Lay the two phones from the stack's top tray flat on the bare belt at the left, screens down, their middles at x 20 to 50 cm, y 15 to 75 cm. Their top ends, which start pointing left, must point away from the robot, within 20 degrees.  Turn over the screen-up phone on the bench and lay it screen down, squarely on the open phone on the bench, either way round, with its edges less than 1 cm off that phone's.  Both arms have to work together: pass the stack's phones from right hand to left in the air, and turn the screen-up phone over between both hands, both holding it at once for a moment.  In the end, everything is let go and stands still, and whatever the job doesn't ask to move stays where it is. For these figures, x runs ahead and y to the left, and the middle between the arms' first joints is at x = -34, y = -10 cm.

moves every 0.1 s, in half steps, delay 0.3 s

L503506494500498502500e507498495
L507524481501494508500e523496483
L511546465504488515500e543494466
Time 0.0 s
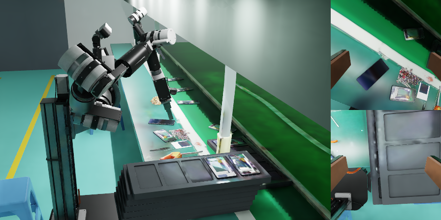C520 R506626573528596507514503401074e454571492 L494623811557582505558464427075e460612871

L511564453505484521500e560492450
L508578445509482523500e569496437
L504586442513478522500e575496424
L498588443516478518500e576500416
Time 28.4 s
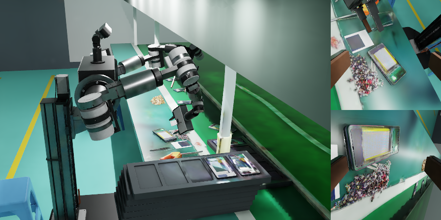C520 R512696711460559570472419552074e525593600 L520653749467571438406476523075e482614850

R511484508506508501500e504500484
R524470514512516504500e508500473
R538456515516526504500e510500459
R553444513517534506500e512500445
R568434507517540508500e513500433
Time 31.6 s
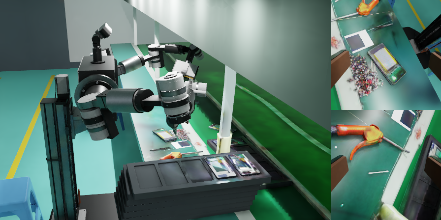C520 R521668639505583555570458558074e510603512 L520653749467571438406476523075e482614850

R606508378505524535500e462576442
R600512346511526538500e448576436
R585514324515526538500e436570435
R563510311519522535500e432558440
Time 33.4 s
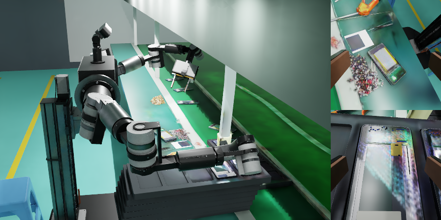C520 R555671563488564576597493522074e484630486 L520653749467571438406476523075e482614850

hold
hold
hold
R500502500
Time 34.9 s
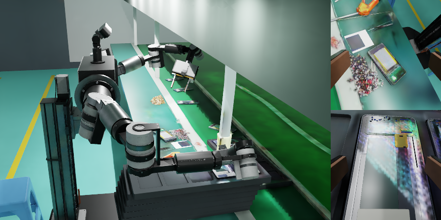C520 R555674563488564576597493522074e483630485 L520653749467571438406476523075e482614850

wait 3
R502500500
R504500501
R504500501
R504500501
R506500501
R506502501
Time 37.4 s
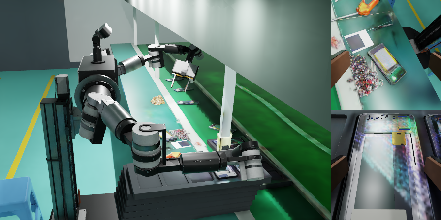C520 R556675563483564575598500522073e487631488 L520653749467571438406476523075e482614850

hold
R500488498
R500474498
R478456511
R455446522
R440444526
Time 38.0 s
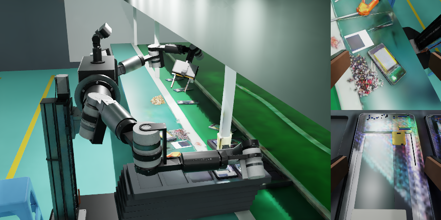C520 R556673563483565574598500522073e486630487 L520653749467571438406476523075e482614850

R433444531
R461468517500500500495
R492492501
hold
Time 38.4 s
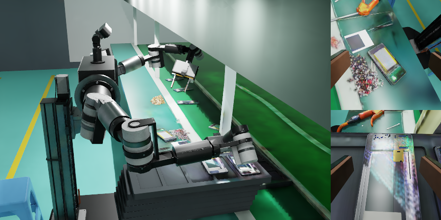C520 R544661569483564575598500522062e481627484 L520653749467571438406476523075e482614850

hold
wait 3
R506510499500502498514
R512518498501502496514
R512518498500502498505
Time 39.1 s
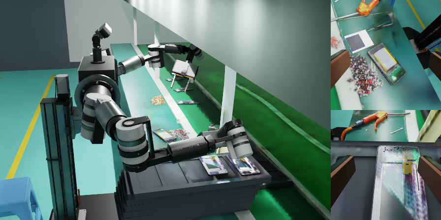C520 R543660569483564575598500522060e479626483 L520653749467571438406476523075e482614850

R512516498500502498500
R510516499
R508514499500500498500
R506510499
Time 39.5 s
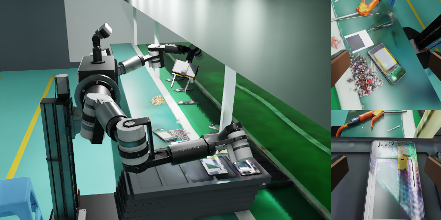C520 R546663569486565575598498520073e479627483 L520653749467571438406476523075e482614850

R506510499500502498500
R506510499
R506510499
R506508499500500498500
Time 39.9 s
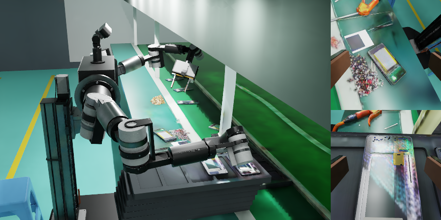C520 R548666569487564575598496520073e479627483 L520653749467571438406476523075e482614850

R504508499
R504508499500502498500
R504506499
R502506498
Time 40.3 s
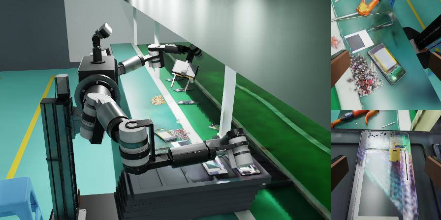C520 R549668568488565575598495519073e479628483 L520653749467571438406476523075e482614850

R504506501
R504506501
R502504498
R502504498500500498500
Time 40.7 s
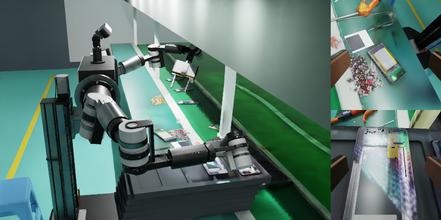C520 R550669568489564576598495518073e479628483 L520653749467571438406476523075e482614850

R502504500
R502504500
R502504500
R502504500
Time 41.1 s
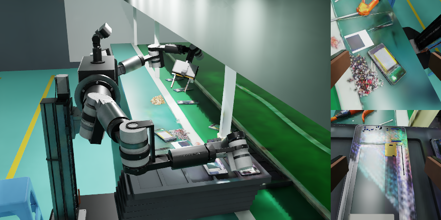C520 R550670568490564576598494518073e479628483 L520653749467571438406476523075e482614850

R504504499500502498500
R504506499
R502506500
hold
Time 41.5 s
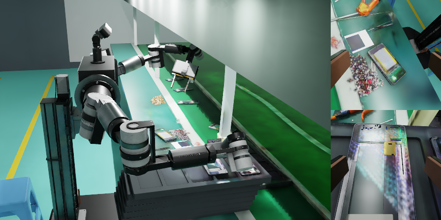C520 R551670568491564576598493518073e479628483 L520653749467571438406476523075e482614850

hold
hold
hold
hold
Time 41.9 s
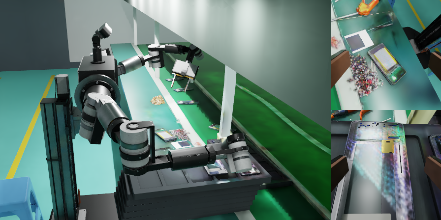C520 R551671568491564576598493517073e479628483 L520653749467571438406476523075e482614850

R501502494e498500500
R502502486e496500497
R502502486e496500497
R501500492e496500497
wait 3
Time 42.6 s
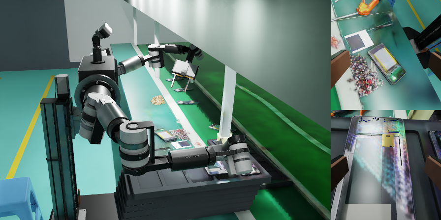C520 R552671566491565576598493517073e479629483 L520653749467571438406476523075e482614850

hold
R500502500
R500504498
R501504496
hold
R500504500
hold
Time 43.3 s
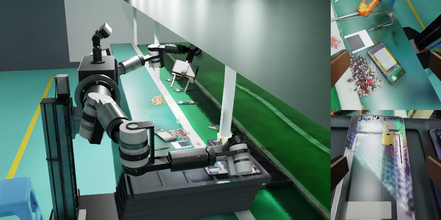C520 R552672565491564576598493517073e479629483 L520653749467571438406476523075e482614850

R500504500
hold
R500504500
R500500500
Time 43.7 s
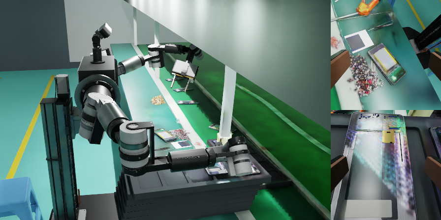C520 R552672565491564576598493517073e479629483 L520653749467571438406476523075e482614850

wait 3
R498498500
R494496499
R492496499
R490498499
R490500499
R492502499
R494500499
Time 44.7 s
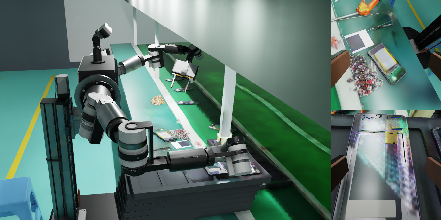C520 R550672565491565576598493518073e478628482 L520653749467571438406476523075e482614850

R494500499
R494500499
R494500497
R496500499
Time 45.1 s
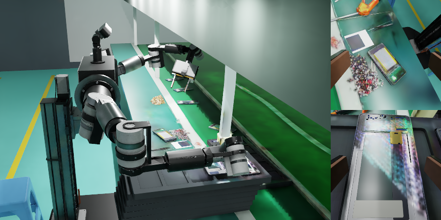C520 R549672565491565576598493517073e476628482 L520653749467571438406476523075e482614850

R498502500
R500504500
R500504500
R500504500
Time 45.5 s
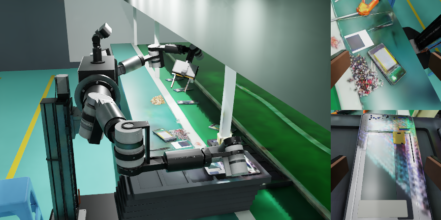C520 R548672564491565576598493517073e475628482 L520653749467571438406476523075e482614850

R500504500
R500504500
hold
R502500500
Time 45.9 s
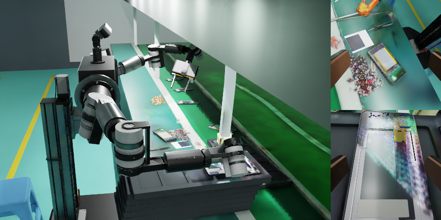C520 R548673564491565576598493517073e475628482 L520653749467571438406476523075e482614850

R504500501
R504500501
hold
hold
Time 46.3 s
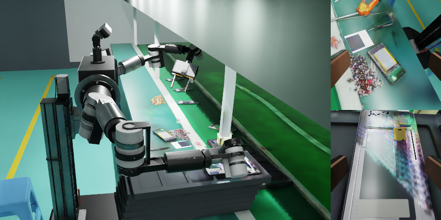C520 R549674564491564576598493517074e476628482 L520653749467571438406476523075e482614850

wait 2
R502500502
R504500503
R504500501500500502500
R504500501
R504502501499500504500
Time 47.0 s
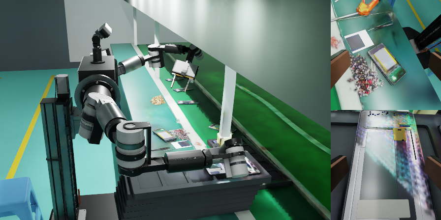C520 R549674565491564576598493517074e477628482 L520653749467571438406476523075e482614850

R504502501499500506500
R504502503499500506500
R502502502499500506500
R502504500
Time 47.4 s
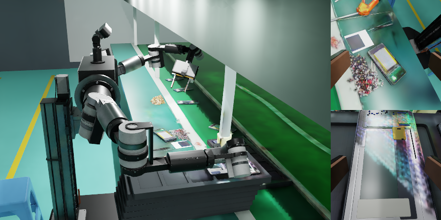C520 R550674565489564576598496518074e478629483 L520653749467571438406476523075e482614850

R502506500499500504500
R500506500
R500504500500502502484
R500504500500502502484
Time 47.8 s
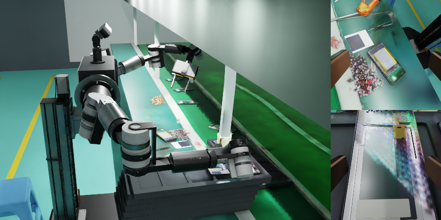C520 R550674565487564576598499518074e480629484 L520653749467571438406476523075e482614850

R498502498498502502486
R500502500
hold
hold
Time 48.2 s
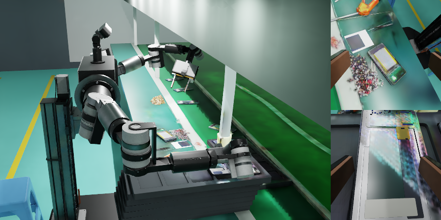C520 R550674565487564576598499518062e480629484 L520653749467571438406476523075e482614850

R500502500500500500507
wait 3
R498492498500500500514
R498484498500500500513
R500474500500500500505
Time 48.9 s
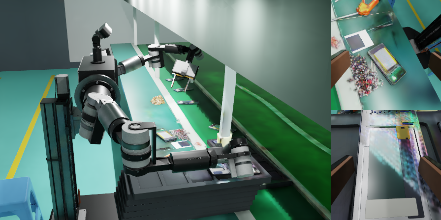C520 R550674565487564575599500517062e480629484 L520653749467571438406476523075e482614850

R500466502
R500478500
R500494500
hold
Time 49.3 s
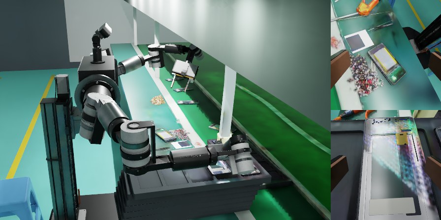C520 R550669564487564575598500517074e480628484 L520653749467571438406476523075e482614850

hold
R503502505500498502500
R507506509
R507506511499498504500
R505506509499496504500
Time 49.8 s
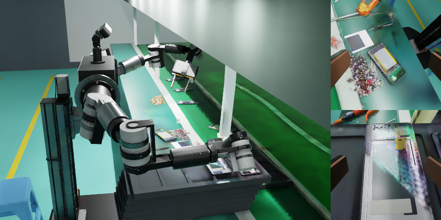C520 R550668565486564575598500518074e481628484 L520653749467571438406476523075e482614850

R505504509
R505504507500498502500
R503504505499498504500
R503504506
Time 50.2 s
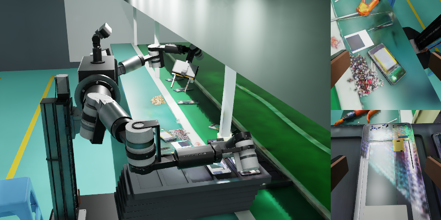C520 R551669567483564575598502520074e484629486 L520653749467571438406476523075e482614850

R503504506500498502500
R503502505
R502502502
R502504500500500502500
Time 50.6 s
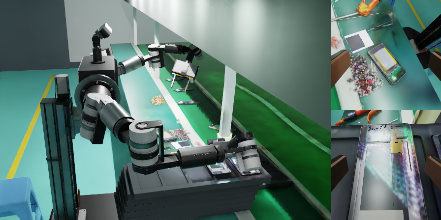C520 R552670568481564574598504521074e486629487 L520653749467571438406476523075e482614850

R502506500499500504500
R502506502
R502504502498500502500
R500504500
